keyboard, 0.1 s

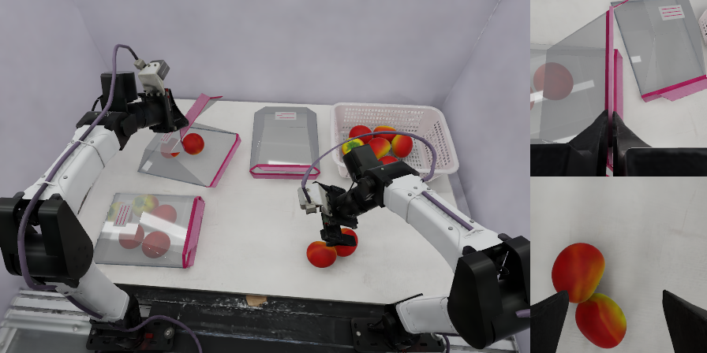R 129 725 355, -61 79 1, -9 -7 99, 87. L -224 596 596, 46 50 74, 89 -31 -34, 3. Camera 838, -2 82 57, 100 3 0

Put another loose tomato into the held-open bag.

R> d3 s3 x1 L> x3
